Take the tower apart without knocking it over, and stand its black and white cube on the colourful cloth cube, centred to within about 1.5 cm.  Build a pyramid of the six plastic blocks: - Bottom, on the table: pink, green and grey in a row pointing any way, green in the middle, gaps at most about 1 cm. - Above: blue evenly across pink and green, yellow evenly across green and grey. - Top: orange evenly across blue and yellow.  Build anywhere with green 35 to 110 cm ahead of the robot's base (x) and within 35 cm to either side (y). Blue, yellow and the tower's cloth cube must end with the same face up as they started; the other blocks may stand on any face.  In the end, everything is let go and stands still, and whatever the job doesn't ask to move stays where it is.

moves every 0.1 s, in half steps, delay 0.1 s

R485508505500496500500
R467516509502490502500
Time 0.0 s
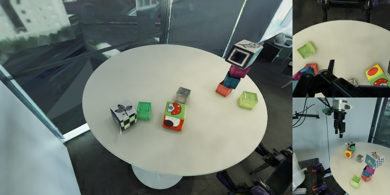C546 R584548316505600498420502440087e651463220

R434534521503482503500
R408548529503474505500
R379566538503466505500
R357578545503460507500
R344582550501456506500
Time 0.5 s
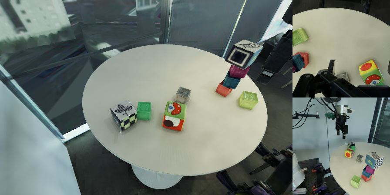C546 R572555320503600502428503431087e646461228

R335584555501454506500
R333586556498454508500
R332588558498456508500
R334592559498456508500
R334594559498456510500
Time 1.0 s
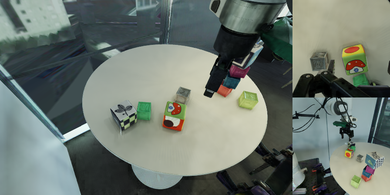C546 R545572327498600505450503414087e628460248

R334598559498456510500
R336602559498458510500
R340610558498460510500
R343616556498460510500
R371606548498468508500
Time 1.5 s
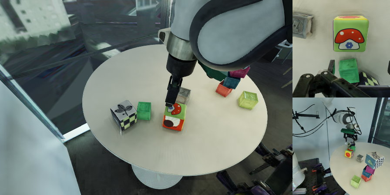C546 R519590335492600503473501404087e608468268

R399592542499474506500
R432566532501484506500
R453546527501488504500
R469520520502492502500
R476504515502494502500
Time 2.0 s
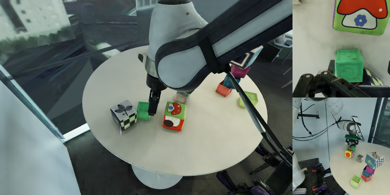C546 R506606339490599501484499401087e596479280

R481494512503494503500
R485492511503496503500
R488494510
R488494510
R490496508
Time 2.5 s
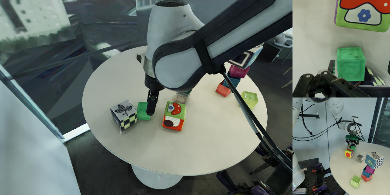C546 R505607340489599501485499401087e595480281

R492498507
R495502503
R498502502
hold
hold
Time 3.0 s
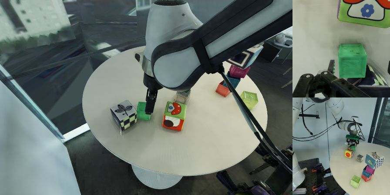C546 R503607341488599502487500401087e594481281

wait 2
R503500507500498500500
R503500513
R504504517500496500500
R506508522
R504516521498496500500
R503520517
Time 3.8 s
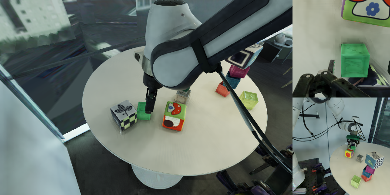C546 R503607342488599502488501401087e594481282

R499522512
R498522508
R497522505
R495520505
R495520505
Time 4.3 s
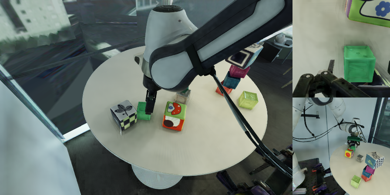C546 R503611344488599501489500401087e593484284

R495520505
R493520505
R493522503
R493522503
R491522502
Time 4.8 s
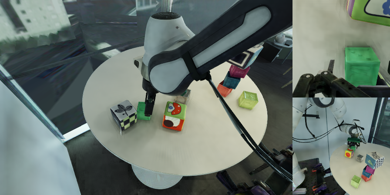C546 R502615344488599501490500401087e591486286

R492522500
R492520500
R494514501
R496508501
hold
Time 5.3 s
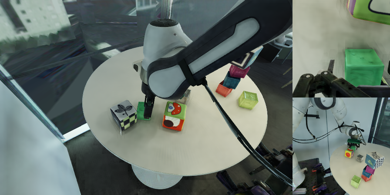C546 R501618344488599501490499401087e590489287

hold
hold
hold
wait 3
R502500500500502498460
R502500500500502498460
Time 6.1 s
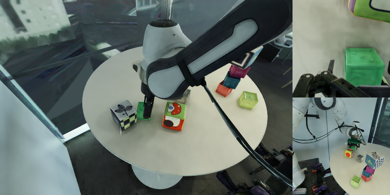C546 R501619344488599501490500400086e589489287

R502500500500500498460
R502500500500500500460
R502500500500500500460
R502498500500500500460
R504492501500500500460
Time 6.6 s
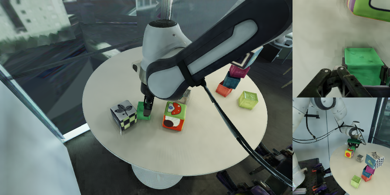C546 R501619344488599501490500401050e589489287

R504482501500500500460
R516458514500506500460
R526436524500510500490
R548412551498528500490
R570394572496546499490
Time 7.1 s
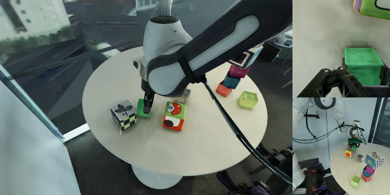C546 R502615348488599503486501401050e590488287

R577396582496570499490
R575404578494586501490
R573424563493594503490
R569440550493598503490
R569456539493600503490
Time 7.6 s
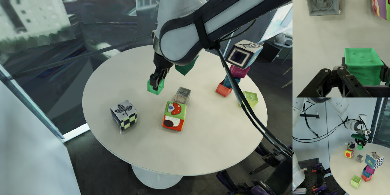C546 R515600366491599510443503418050e596482285

R571464534493600503490
R576472528493602505490
R580478525493602505490
R586484520493602505490
R591490513493602505490
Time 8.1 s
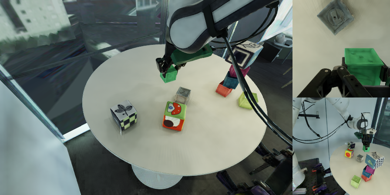C546 R528596378498599515405503469050e597480283

R598500503492602507490
R602510493492602507490
R592518479491586506490
R580524470491570506490
R555524463491546506490
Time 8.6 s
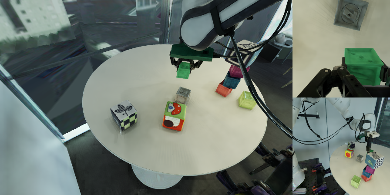C546 R545598385506599515404501529050e597480283

R535526460493532505490
R518516465492518507490
R507508469494510507490
R502502474496506507490
R501500478496504507490
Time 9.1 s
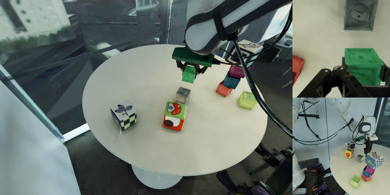C546 R551602383508599512410502544050e597480282

R501498478496502507490
R503498478496502507490
R502496480497502505490
R503494484
R502494490
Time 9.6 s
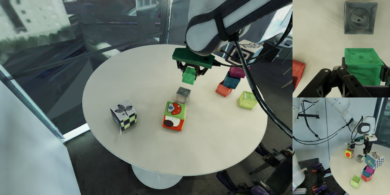C546 R551602381507599511411501546050e598479282

R501496496
hold
hold
R499502504
R499502504
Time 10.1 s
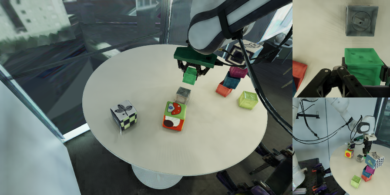C546 R551601379505599510411500546050e599478281

R499502504
R499502504
R499502504
R499502504
R499502504
R499502504
R498512502
R496520501500502500490
R496540501
R494556499
R491566492
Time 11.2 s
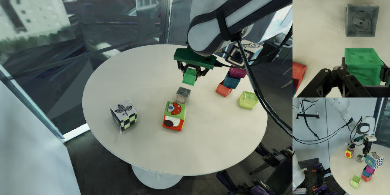C546 R551602380505599510411500546050e598478281

R487570485
R485566483
R485558483
R488546487
R492536490
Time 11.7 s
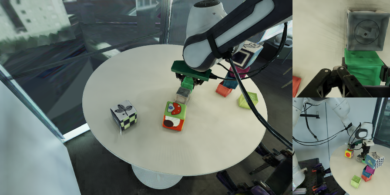C546 R550614378506599511411500545050e594483284

R493526494
R493520494
R493514494
R493510494
R493508494
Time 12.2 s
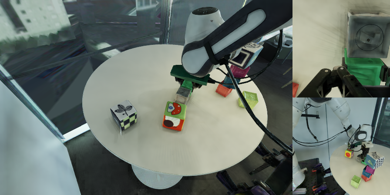C546 R550618377506599511411501545050e593485285

R493508494
R495506497
R498506498
hold
hold
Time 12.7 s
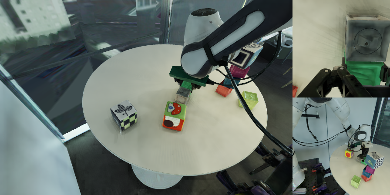C546 R549619377506599511411500546050e592485285

hold
hold
R502502500500502500537
R502502500500502500537
R502500500500502500537
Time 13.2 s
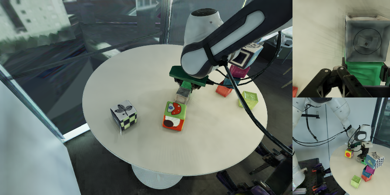C546 R549619377505599510412500547053e592485285

R502500500500500498530
R500478500500500498522
R500458500500500500513
R500416500500500500505
R502378498
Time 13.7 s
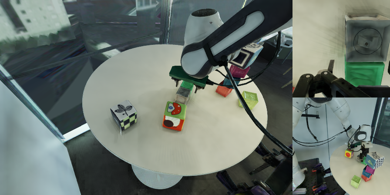C546 R549618377505599511412499547087e593484285

R511334496498496498500
R520304494497492495500
R533290491497484493500
R541288488497478493500
R562298489495466495500
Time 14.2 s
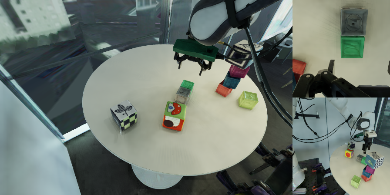C546 R549591379503599511411497545087e603474278

R578308490493454494500
R608328494491436494500
R631344499491422494500
R653380502489408494500
R665410503489400494500
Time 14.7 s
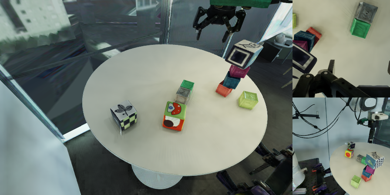C546 R563558380499600509401498513087e618465269

R667452501487394493500
R664482498487392493500
R632504494487408493500
R603514489489424496500
R565514483490444498500
